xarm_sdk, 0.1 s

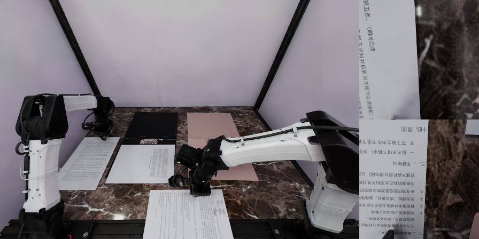R 139 -56 21, -1 16 -99, 100 0 -1, 42. L 441 437 14, 1 22 -98, 100 -2 0, 38. Camera -87 1 582, 76 0 -64, 0 -100 -1
right.set_servo_cartesian([139.5, -55.5, 21.2, -179.6, -9.4, 90.0])
right.set_gripper_position(372)
left.set_servo_cartesian([440.7, 437.5, 14.0, 179.9, -12.6, 88.7])
left.set_gripper_position(338)

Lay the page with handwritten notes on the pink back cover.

right.set_servo_cartesian([138.7, -49.4, 7.0, -179.5, -9.4, 90.3])
right.set_gripper_position(375)
left.set_servo_cartesian([432.7, 442.7, 6.8, 181.1, -14.8, 89.5])
left.set_gripper_position(340)
